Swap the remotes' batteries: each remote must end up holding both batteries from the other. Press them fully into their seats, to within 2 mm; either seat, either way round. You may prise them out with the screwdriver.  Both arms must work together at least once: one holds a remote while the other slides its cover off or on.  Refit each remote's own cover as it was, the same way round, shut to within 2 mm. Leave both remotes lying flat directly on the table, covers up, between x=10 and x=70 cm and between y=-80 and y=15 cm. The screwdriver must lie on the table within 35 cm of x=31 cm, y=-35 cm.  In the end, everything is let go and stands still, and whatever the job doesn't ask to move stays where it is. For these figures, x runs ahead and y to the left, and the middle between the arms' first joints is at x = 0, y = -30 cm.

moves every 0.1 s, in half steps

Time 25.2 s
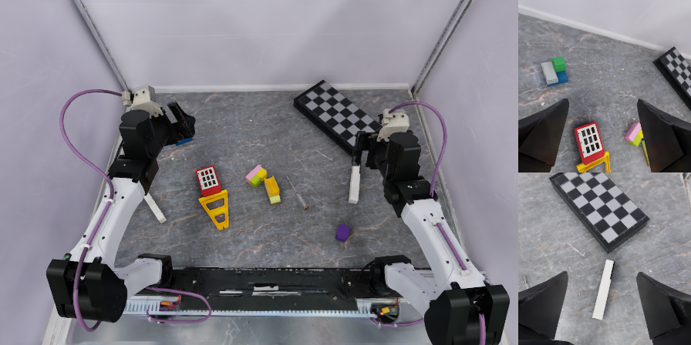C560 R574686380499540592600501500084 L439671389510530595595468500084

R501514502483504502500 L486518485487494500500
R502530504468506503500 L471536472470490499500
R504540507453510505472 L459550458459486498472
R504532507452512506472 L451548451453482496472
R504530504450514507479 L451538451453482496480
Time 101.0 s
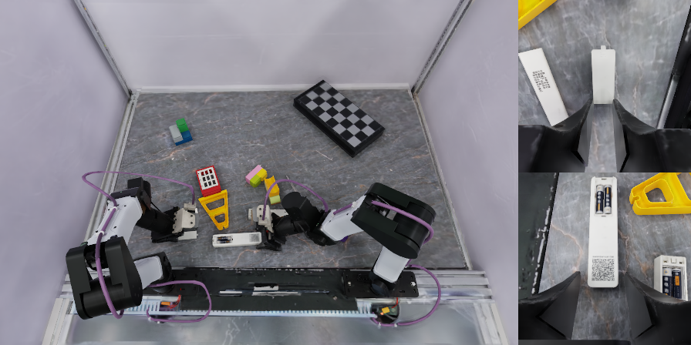C560 R490732326411546495495502600053 L431732328549587502506499400023

R523404502 L497528499503506501490
R517432498 L496510504505504502490
R511468495496496497500 L496506502
R510500493494496496500 L498506496
R508510494494496496500 L498506496
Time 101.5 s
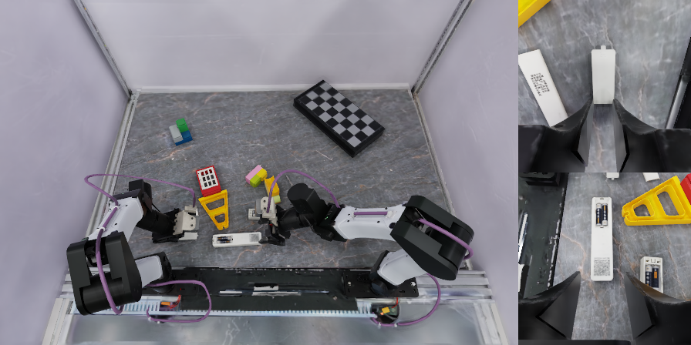C560 R492721327411545496496501600053 L430734330549587503504501400023

L499506494
R522494518499498503500 L499504494
R544488539501500502500 L500502496
R563486554501504502500
R547482537
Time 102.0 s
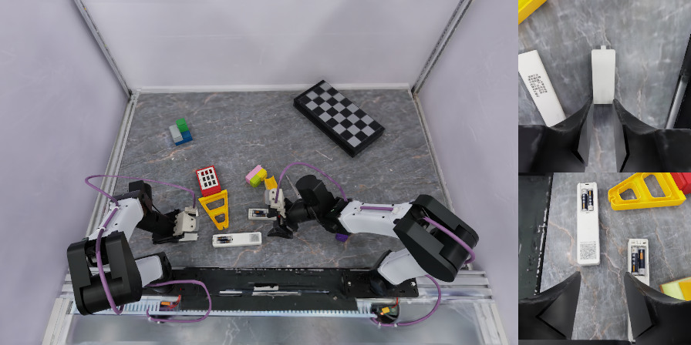C560 R499722334412547500501503600053 L431734329549587503503501400023

R546482529 L499500498498500501521
R550488529502494504500 L499500498498500501521
R561488541501496502500 L499500498498500501518
R546486535
R542482530504496504500
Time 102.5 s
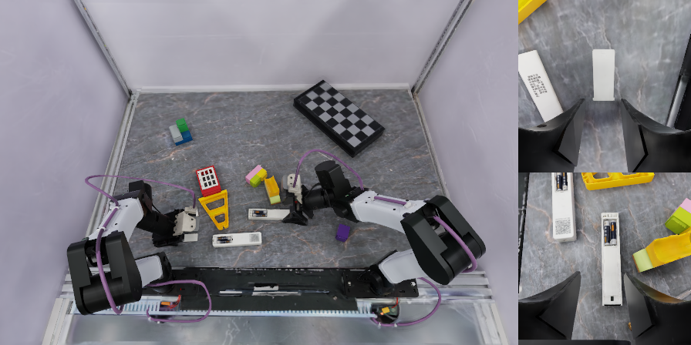C560 R510721343412547503506504600053 L431734329549587503503501400042

R546486529503494505500
R560488539502496504500
R546488535
R545494527501494502500 L497478499
R547502523496494502500 L497454499
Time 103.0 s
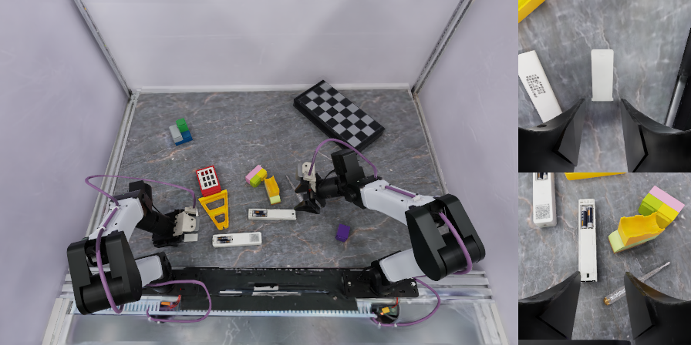C560 R520719352412547507508501600053 L431734328550587501503500400042

R559504533495496503500 L498432501
R547502528 L497438508
R545502522497496504500 L497458504
R546502520496494502500 L499482494
R557500534496496504500 L498488496
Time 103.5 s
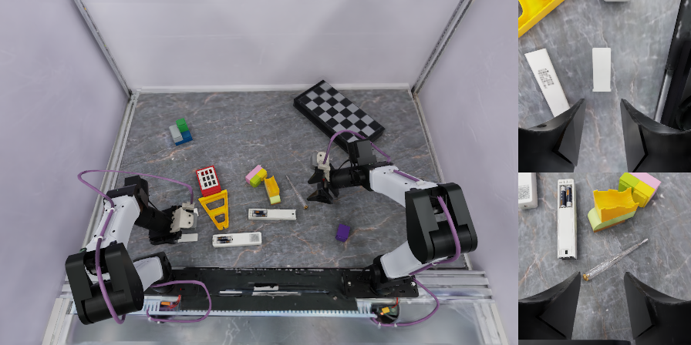C560 R531719362413548510512501599053 L431727328550587502503500400042

R547498528496498504500 L497490504
R545502522496496504500 L496486509497494508500
R542502517494496505500 L493484513492488515500
R554502531494498505500 L490484516487482520500
R543502523494500505500 L491490509487482515500
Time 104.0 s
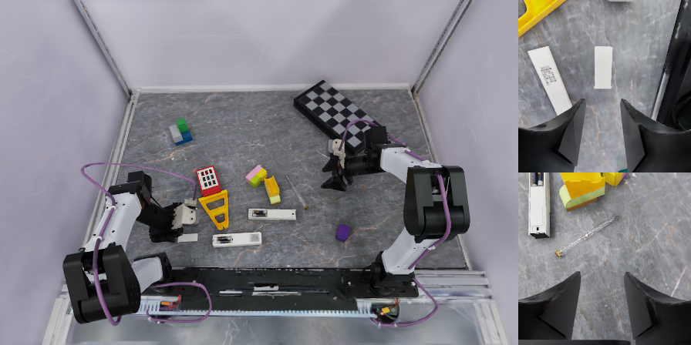C560 R543720372414549514515500599053 L431725329545589500506497400042

R542508522495498507500 L488494508484478517500
R540512518495498507500 L488494508483478520500
R550516533493500508500 L491492513480478523500
R541514524495502507500 L493492513487482518500
R518504504495498507500 L492492515487474524500
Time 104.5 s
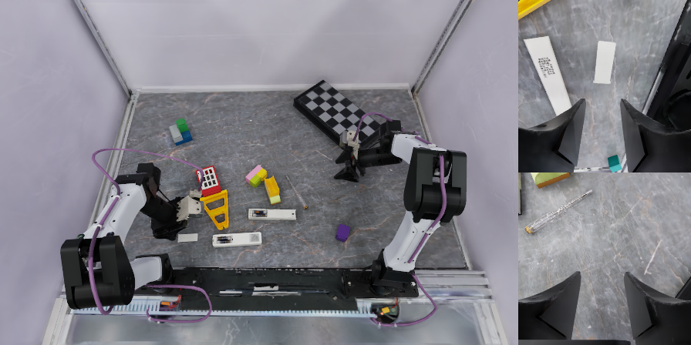C560 R554723381415550516518499598053 L430724330537593494517487402042

R495498485496496509500 L491492518488468530500
R487494482494496510500 L495490527489462537500
R487494487496496509500 L497490535489456541500
R487494487494496510500 L502492539496452542490
R486494489494498510500 L506492544504450543490
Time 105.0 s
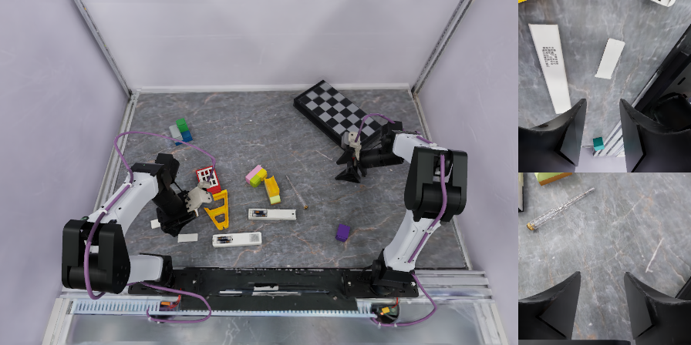C560 R554723380414549515517500599053 L431722332519598489536483408037

R489494492495498507500 L512492547510448542492
R490498494496500504500 L516490550514446542500
R494500496 L525490555521444538500
R496500497 L532492555527444536500
L539492556532444533500
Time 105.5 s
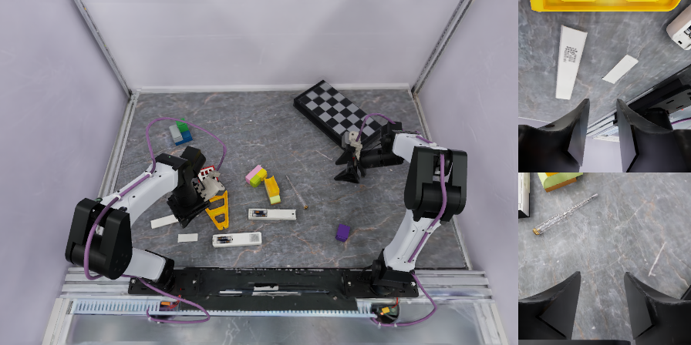C560 R553722379413547514517501599053 L436720337498600495560497420033

L544490556534444532500
L551490557539446525500
L557490556544446521500
L563490554548446516500
L565490555550446515500
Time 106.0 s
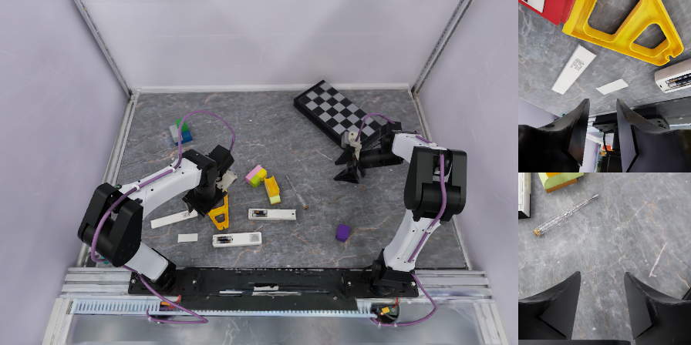C560 R553722379413547514517502599053 L447719342483598508577519439033

L571490554552448510500
L575490552555450506500
L580490549558450500500
L584488548559452497500
L588488546561452492500
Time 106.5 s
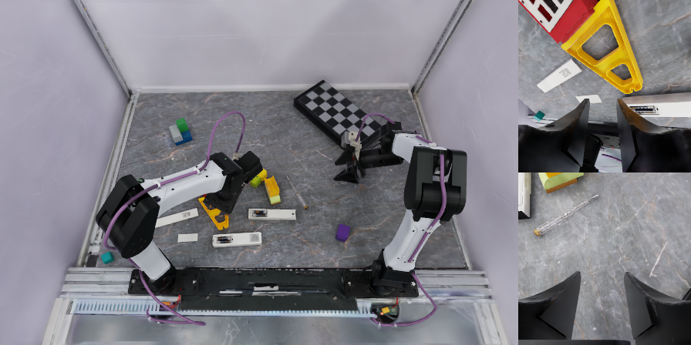C560 R553722379413547514517502599053 L462718345474593526587534465033

L591488544561454488500
L593488539561456483500
L595488538562458480500
L597488534562460476500
L599486533563460473500
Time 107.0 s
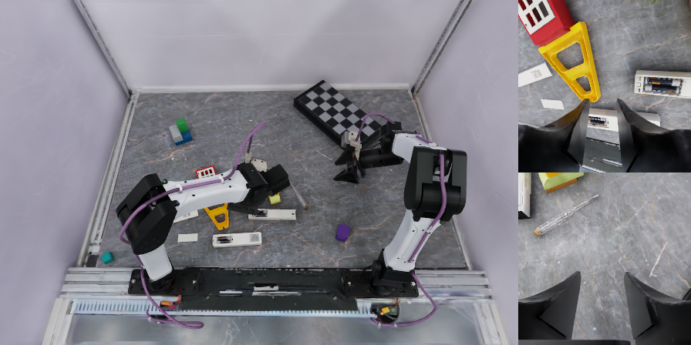C560 R553722379413547514517502599053 L479718345474585545594533492033

L600486526560462468500
L601486523560464463500
L601486519559468462500
L595484520557470463500
L579482523548476467500
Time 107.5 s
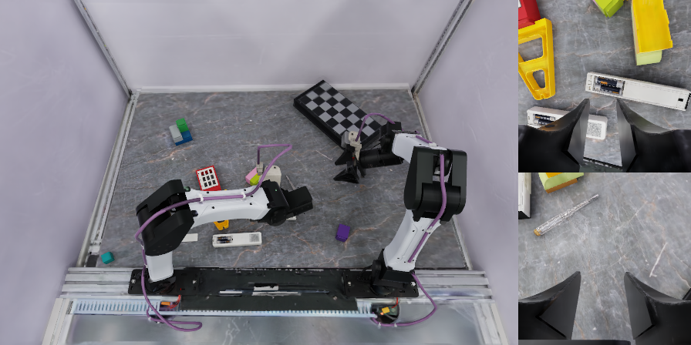C560 R553722379413547514517502599053 L495720343478576561598517513033

L567482531541478475500
L556482537536480482500
L554484536532482488500
L544486530528486493500
L531486522525490496500
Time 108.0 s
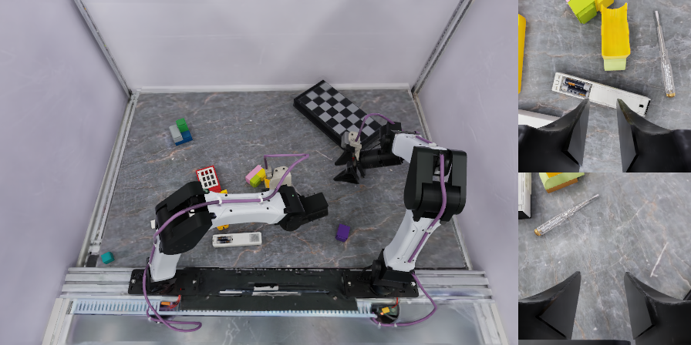C560 R553722379413547514517502599053 L505720345479571567597507523033

L524484521523490497500
L522484522521492498500
L522484522521492498500
L521486521521494498500
L516486519520496499500
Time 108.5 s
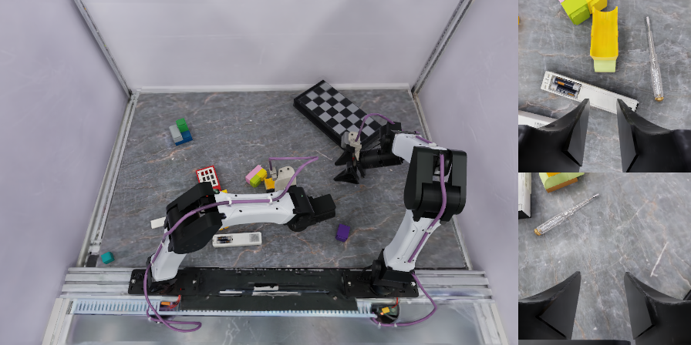C560 R553722379413547514517502599053 L509721346477568569596505528033

L513484518518498500500
L509484518518498500500
L509484518516498501500
L506486517516498501500
L506486517516500501500
